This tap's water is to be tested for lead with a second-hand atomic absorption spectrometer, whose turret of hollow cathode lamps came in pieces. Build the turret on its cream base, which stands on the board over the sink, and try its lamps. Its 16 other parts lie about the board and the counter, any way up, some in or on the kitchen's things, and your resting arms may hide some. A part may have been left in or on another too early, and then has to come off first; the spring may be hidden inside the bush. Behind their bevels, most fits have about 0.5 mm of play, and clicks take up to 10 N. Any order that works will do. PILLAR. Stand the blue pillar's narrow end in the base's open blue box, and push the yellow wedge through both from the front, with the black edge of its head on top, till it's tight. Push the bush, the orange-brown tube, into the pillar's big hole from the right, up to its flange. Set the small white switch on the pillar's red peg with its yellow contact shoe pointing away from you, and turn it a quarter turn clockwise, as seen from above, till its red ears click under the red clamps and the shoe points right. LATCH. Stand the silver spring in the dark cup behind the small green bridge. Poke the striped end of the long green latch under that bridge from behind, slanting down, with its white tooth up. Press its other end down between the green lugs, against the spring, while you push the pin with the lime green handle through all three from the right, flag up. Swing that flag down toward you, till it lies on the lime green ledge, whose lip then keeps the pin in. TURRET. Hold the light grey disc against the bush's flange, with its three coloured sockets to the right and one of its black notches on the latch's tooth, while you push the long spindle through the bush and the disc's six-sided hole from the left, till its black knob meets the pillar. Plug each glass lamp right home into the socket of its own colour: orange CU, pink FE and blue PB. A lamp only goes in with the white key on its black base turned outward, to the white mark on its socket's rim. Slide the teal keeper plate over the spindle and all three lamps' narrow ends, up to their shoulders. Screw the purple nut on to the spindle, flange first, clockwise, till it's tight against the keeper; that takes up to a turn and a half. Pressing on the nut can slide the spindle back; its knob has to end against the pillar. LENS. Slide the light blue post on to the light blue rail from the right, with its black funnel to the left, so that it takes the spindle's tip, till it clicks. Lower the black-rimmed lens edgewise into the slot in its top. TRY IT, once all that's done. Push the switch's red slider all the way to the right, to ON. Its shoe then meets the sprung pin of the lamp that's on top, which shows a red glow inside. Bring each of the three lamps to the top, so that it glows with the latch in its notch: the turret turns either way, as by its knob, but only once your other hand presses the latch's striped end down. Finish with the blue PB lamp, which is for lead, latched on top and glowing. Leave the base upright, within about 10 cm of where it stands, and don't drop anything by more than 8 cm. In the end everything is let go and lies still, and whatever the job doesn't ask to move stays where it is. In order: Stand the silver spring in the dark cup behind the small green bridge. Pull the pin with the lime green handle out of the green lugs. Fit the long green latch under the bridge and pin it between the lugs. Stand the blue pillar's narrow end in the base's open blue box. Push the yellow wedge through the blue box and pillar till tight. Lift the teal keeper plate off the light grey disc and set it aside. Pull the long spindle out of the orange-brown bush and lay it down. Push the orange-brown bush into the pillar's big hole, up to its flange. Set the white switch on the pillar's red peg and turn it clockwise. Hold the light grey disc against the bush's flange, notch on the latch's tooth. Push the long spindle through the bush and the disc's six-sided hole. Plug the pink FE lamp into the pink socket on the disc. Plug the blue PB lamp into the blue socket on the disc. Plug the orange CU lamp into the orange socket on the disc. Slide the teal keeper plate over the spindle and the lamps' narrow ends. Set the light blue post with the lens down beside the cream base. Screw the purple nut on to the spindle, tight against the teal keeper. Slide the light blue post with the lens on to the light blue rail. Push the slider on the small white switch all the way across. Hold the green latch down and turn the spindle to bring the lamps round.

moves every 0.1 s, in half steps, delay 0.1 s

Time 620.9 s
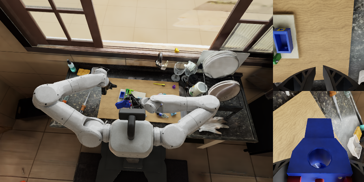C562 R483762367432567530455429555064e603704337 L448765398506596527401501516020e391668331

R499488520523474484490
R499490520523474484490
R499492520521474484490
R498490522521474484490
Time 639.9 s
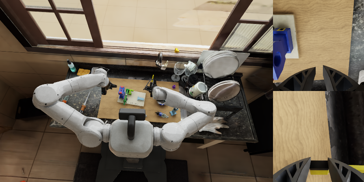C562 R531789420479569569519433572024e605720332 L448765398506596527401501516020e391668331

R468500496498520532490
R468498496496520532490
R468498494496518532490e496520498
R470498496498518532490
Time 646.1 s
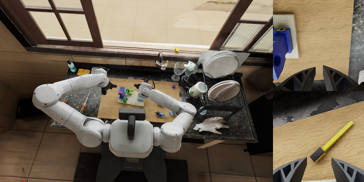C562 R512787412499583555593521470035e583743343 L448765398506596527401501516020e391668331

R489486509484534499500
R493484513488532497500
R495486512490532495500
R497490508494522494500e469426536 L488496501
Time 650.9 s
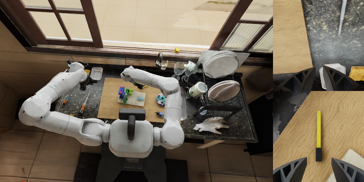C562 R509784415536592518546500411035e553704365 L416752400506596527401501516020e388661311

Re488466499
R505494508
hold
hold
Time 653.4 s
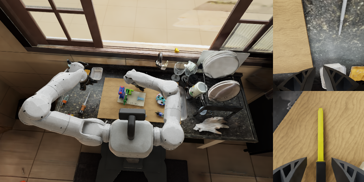C562 R513797418536591519546501411035e554713365 L416752400506596527401501516020e389661311

R502502500500498500466
R502502498500498500480
R500502498498500500490
R500502498498500500490
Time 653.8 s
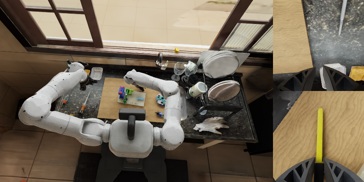C562 R513797418535591519546501411012e554713365 L416752400506596527401501516020e389661311

R500502498500500500490
hold
hold
hold
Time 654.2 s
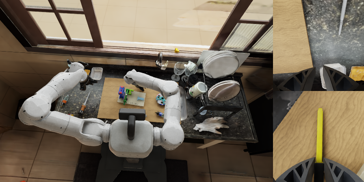C562 R513797418536591519546501411012e554713365 L416752400506596527401501516020e389661311

hold
R500484498
R500466498
R500452504
R500450506
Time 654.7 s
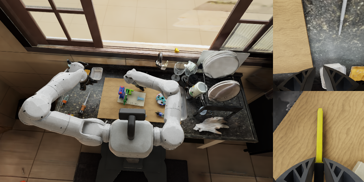C562 R513794417536592518546500411012e556711365 L416752400506596527401501516020e389661311

R498442466500490502490
R495432426500480502490
R486442423500476502490
R481460435500476500490
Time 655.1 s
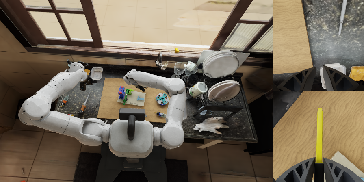C562 R512783408532592521553500415012e561703364 L416752400506596527401501516020e389661311

R478470439500476500490
R485478461502484500490
R479482461502486502490
R470482452500482502490
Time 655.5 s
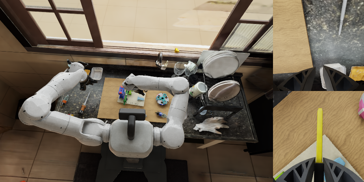C562 R508778397529592525565500424012e564697362 L416752400506596527401501516020e389661311

R462478441500478500490
R473484462502484500490
R469488464502484500490
R459488455502482500490
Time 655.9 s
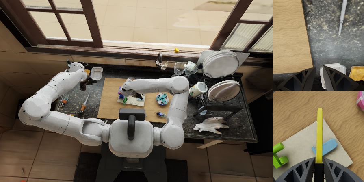C562 R502776387525593528573500432012e562694362 L416752400506596527401501516020e389661311

R450486445502478500490
R467490464502486500490
R466494466502486500490
R455496457502482500490
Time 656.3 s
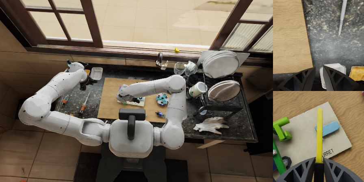C562 R495774378522593531581500441012e557692363 L416752400506596527401501516020e389661311

R444496448502478500490
R464496467502486500490
R462498469504486500490
R451502463504482500490
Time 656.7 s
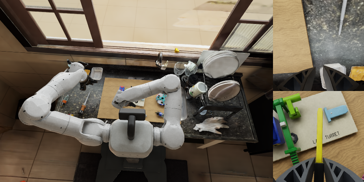C562 R486774370518592534587501451012e549692364 L416752400506596527401501516020e389661311

R441504454504478498490
R460502471502486500490
R456504475502486500490
R444510472504482500490
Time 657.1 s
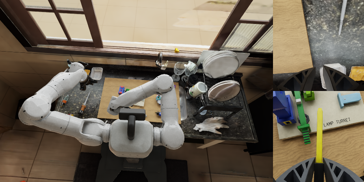C562 R477775363515592537592501461012e539692363 L416752400506596527401501516020e389661311

R433514465504476498490
R456510477502484498490
R455514485504486500490
R443522486504482500490
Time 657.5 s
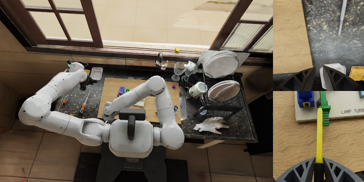C562 R467778357511591540596500473012e529694362 L416752400506596527401501516020e389661311

R432528481504478498490
R455518489504486498490
R493528513
R516540533
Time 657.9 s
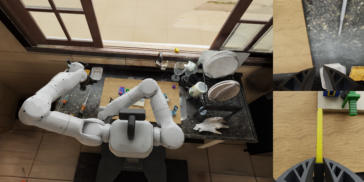C562 R457782354507590543599500484012e520697360 L416752400506596527401501516020e389661311

R523544536
R514524521
R514514521
R514512523
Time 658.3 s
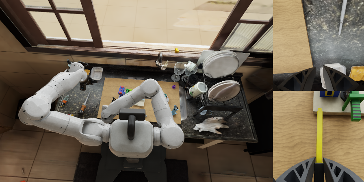C562 R460789359507590543599499484012e523700361 L416752400506596527401501516020e389661311

R518514523
R513510519
R509508515
R507506514e514512505
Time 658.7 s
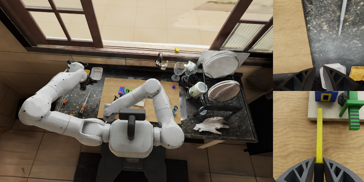C562 R463792363507590543599499484012e526701362 L416752400506596527401501516020e389661311

R507506514e514512505
R509506511
R509504511
R507504510
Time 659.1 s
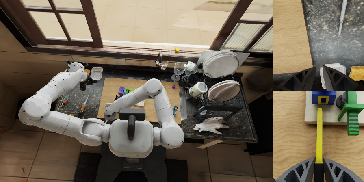C562 R464793365507590543599499484012e528703363 L416752400506596527401501516020e389661311

R502502506
R500500504
R500498504
R500498504
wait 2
R500498504
R502496506
R505494508
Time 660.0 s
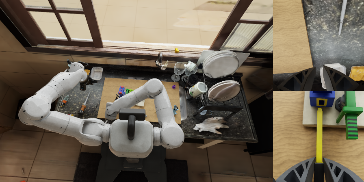C562 R465793366507590543599499484012e529703363 L416752400506596527401501516020e389661311

R504494506
R500496502
hold
hold
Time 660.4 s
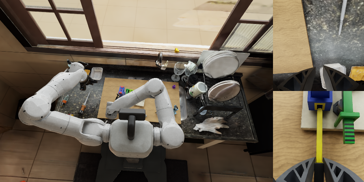C562 R466793367507590543599499484012e530702364 L416752400506596527401501516020e389661311

hold
R500500502
R500502506
R503502510
R503500512
R503500514
R503502514
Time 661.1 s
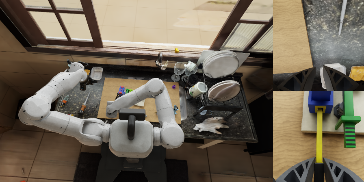C562 R466793369507590543599500485012e531702364 L416752400506596527401501516020e389661311

R503502510
R500500504
hold
hold
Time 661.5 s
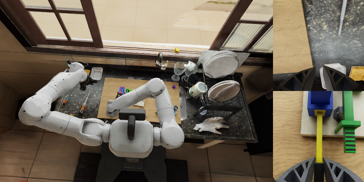C562 R466793370507590543599500485012e532702364 L416752400506596527401501516020e389661311

R503500514
R504500524
R504500532498504500490
R504500530
R503500518
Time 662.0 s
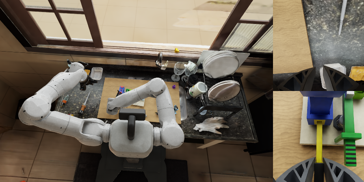C562 R467793375508590543599499484012e533702364 L416752400506596527401501516020e389661311

R503502514
R503502516
R503502518
R503502510
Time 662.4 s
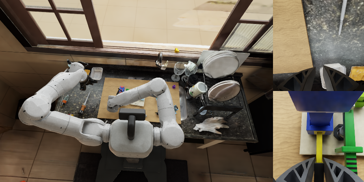C562 R468792378508590542599499484012e534702364 L416752400506596527401501516020e389661311

R503502508
R503502512
R503502514498502502490
R503502514
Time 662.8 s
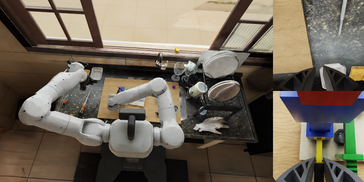C562 R468792380508590542599499483012e535703365 L416752400506596527401501516020e389661311

R503500508
R500500502
hold
hold
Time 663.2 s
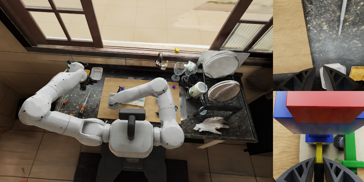C562 R468792382507591542599500483012e536703365 L416752400506596527401501516020e389661311

hold
R500502500500500500514
R500502500500500500509
R500500500500500500506
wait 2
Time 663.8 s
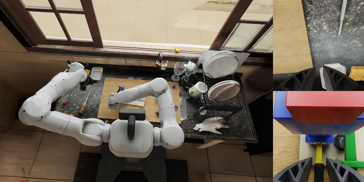C562 R468793382507591542599500483020e536703365 L416752400506596527401501516020e389661311

hold
R497500482
R493500462
R491502453508500497500
R491504455518500497500
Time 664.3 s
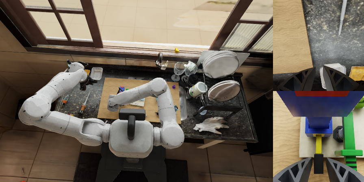C562 R468793378508590543598500481020e535703364 L416752400506596527401501516020e389661311

R496504470512498497481
R501502488504498498481
R502498500502500500493
hold
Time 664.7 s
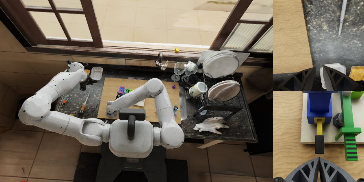C562 R467793373508587548598501482000e530702363 L416752400506596527401501516020e389661311

hold
hold
R503500510
R505500520
R506500528
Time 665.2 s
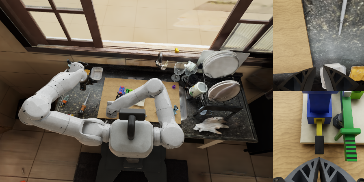C562 R467793374508587549598501482000e530702364 L416752400506596527401501516020e389661311

R506500528
R503500518
R503500514
R501500516
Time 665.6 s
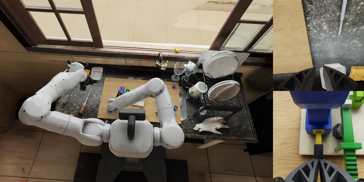C562 R468793378508587549598501482000e532702364 L416752400506596527401501516020e389661311

R503500520
R503500518
R503502512
R503502514
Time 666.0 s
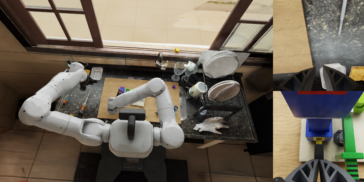C562 R468793380508587549598501482000e533702364 L416752400506596527401501516020e389661311

R503500518
R505500518
R505498518
R505498516
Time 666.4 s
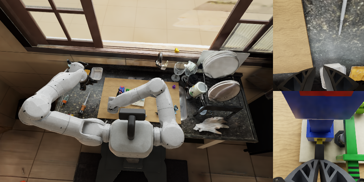C562 R468793380508587548599500483000e533702364 L416752400506596527401501516020e389661311

R505498516
R505498516
R505498516
R505498516
R505498516
R505498516
R505498516
R505498516
R505498516
R505498516
R505498516
R502498502
R499498488
R499482480
R496470474
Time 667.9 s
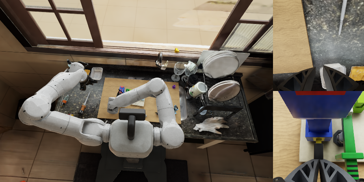C562 R468793379509587549598501482000e533701364 L416752400506596527401501516020e389661311

R493456480
R493452482
R495470490
R498490496
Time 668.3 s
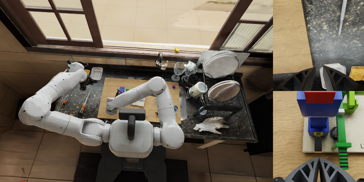C562 R467785376508587549598501482000e532697364 L416752400506596527401501516020e389661311

hold
hold
R506498502495486490500
R510498501493472482500
R512498505493468480500
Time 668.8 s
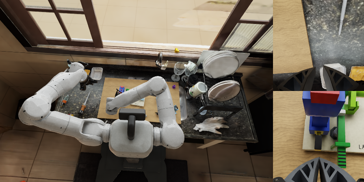C562 R468784375509588547599496490000e533696363 L416752400506596527401501516020e389660311

R512498505493468480500 Le524474502
R513498507493468482500 Le530468504
R515498507493468482500 L494502498
R516498505493468482500
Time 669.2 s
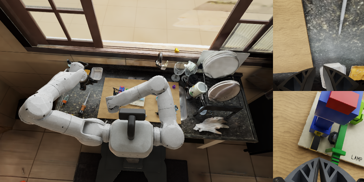C562 R470784376510589545597482515000e534694363 L416752400505596528401501516020e392657311

R516498503493466482500
R518498505493466482500 Le530470504
R519498507491468483500e504472494 Le534466506
R519498507491468483514e503470492 L492500499
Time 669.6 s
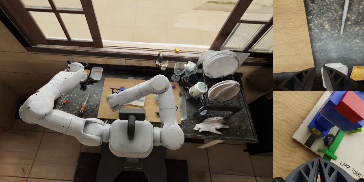C562 R474783376511590542587471540000e536691363 L416752400506596528401502516020e394655312

R521496509493466482506
R521498507493466484505
R520498505491466485500 Le528476504
R522498504491466485500 Le532474506
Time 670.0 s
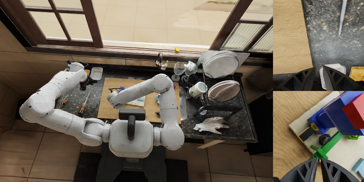C562 R478783377512591539570464562006e538686362 L416752400506596527401502516020e395654312

R523496506491466485500e510478493 L496500498
R524498504491466485505e510480495
R525496506493466484505
R526498504491466485506 Le522482504
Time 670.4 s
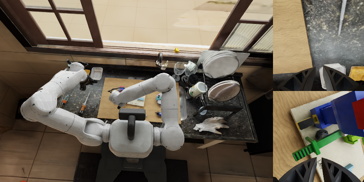C562 R482782378513592536547462580009e540683361 L416752400505596527401501516020e399651313

R526498504491466485500 Le527482506
R526498504489468485505
R524498500487466487500e499460484
R522498502489466487505e473418464
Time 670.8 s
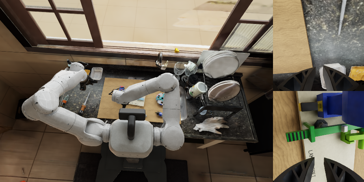C562 R487782379514593533521465591015e544682361 L416752400505596528401501516020e401649313

R533494510493464482500
R537496509493464482505 Le520486505
R534496506491464485500e494462478 Le522486504
R532496506489466485505e494464476
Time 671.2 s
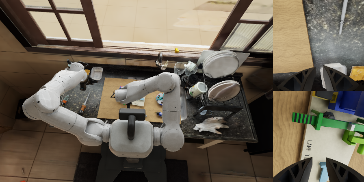C562 R492781380515594530493471595020e542670355 L416752400506596528401501516020e403648314

R530496506491466485500
R531496508491466487505
R532496504489464487500e469452460
R532496506489464487500e463452457
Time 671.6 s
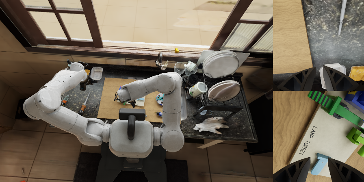C562 R497780381515595527466480592026e540664351 L416752400506596527401501516020e404647314

R537494509493464484500 Le516490505
R535496508491466487506 Le518490505
R534496506489466487506
R535496508489466487506
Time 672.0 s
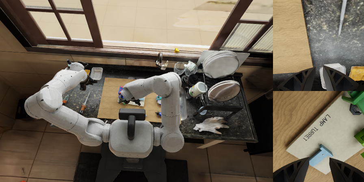C562 R503779382517596524441490580030e536657344 L416752400506596527401501516020e406646314

R532496506489464489500
R532496506489464489505
R532496506489466489500
R532496506489466489505
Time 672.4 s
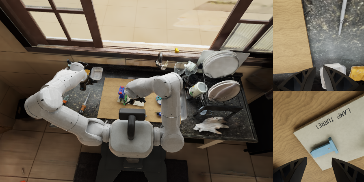C562 R509778384518596521421502561036e537654342 L416752400506596528401501516020e406646314

R532496506489466491500
R532494506489466491500 Le514492503
R530494506487466491500 Le514492503
R530496506487464491506
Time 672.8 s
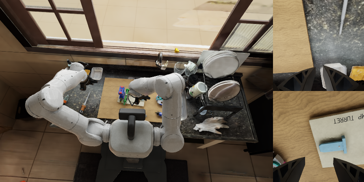C562 R514778384519597518408511537040e538653340 L416752400506596528401501516020e407646315

R531496510489464491506
R529494510489466493506e501494492
R527494508489466493500e501494492
R527494510489466493500
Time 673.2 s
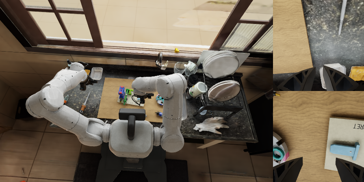C562 R520777385521597514402519510046e540652340 L416752400506596528401501516020e408645315

R525496508487464493500
R527496508490466495500
R525498506488466495500
R524500504486466495500
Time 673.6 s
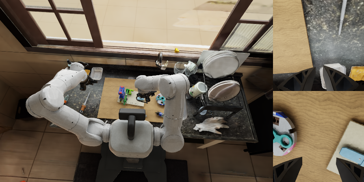C562 R525776387522597512405524481047e543652340 L416752400506596528401501516020e408645315

R523498506488466495500
R522498504488464497500 Le510494503
R520498505488464497500 Le510494503
R512500503492478499500e516504503 L491506493500502500506
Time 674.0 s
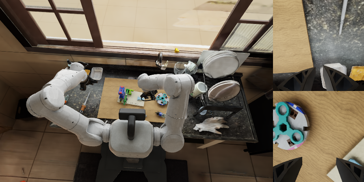C562 R530775388524597509415525454047e549653341 L416752400506596528401501516020e408645315

R504500504494488500500e500500500 L489512485500502500506
R508500503496490498500 L487514481
R508498505498492498500 L487514481
R506500502498492498500 L487514481
